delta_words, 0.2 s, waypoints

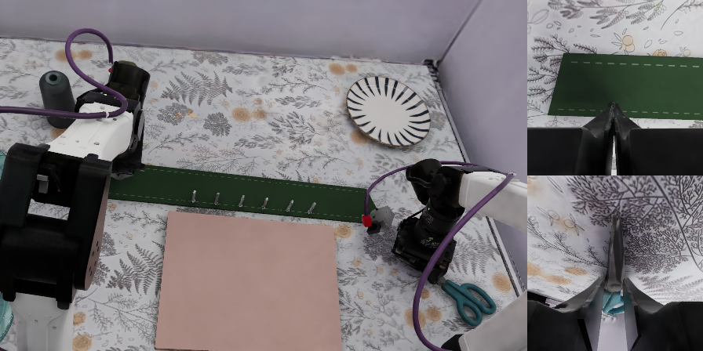R 509 845 389, 13 98 -13, 44 6 90, 20. L -81 818 517, -3 92 40, 100 1 5, 0. Camera 858, 18 82 55, 98 -22 0

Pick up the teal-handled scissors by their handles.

R left 7 away 24 tipaway 3 cw 7 close 20 L right 0 tipaway 0
